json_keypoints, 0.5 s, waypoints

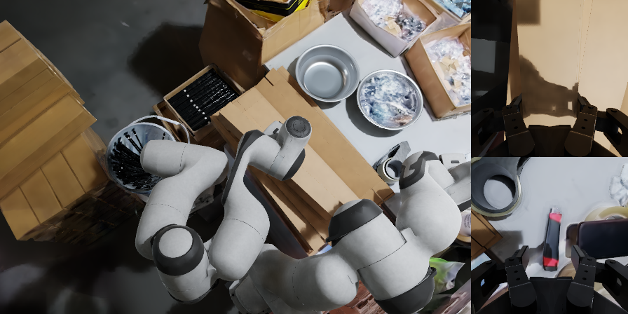R 613 -324 132, 17 -7 -98, 78 -60 17, 54. L 289 82 84, -2 0 -100, 99 13 -2, 57. Camera -32 -59 1249, 16 21 -96, 79 -62 0
{"right": {"points": [593.5, -316.2, 250.3, 584.6, -301.8, 125.9, 642.1, -346.3, 138.5]}, "left": {"points": [291.4, 82.1, 204.5, 327.3, 87.0, 83.8, 251.0, 77.1, 85.2]}}

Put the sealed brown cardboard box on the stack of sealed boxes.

{"right": {"points": [593.3, -316.0, 250.4, 584.4, -301.7, 126.0, 641.9, -346.2, 138.7]}, "left": {"points": [305.2, 121.6, 347.3, 323.2, 124.0, 227.3, 286.5, 119.8, 227.4]}}
